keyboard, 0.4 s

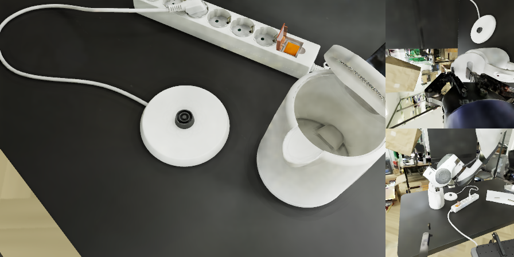R 179 311 216, -71 45 -53, 35 89 29, 42. Camera 539, 0 90 44, 100 0 0

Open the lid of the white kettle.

> a2 r3 k1 j1 x17
